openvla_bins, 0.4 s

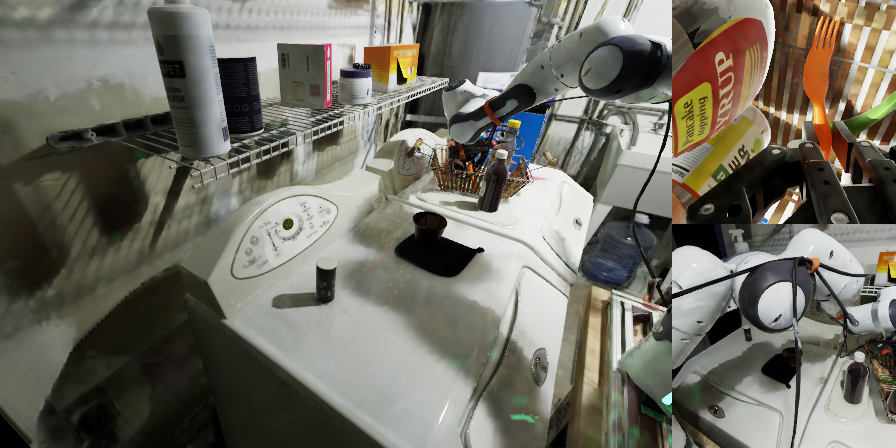R 490 -182 1189, 40 69 61, -91 19 38, 15. Camera 505, 3 -85 -53

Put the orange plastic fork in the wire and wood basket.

128 128 128 128 128 128 0
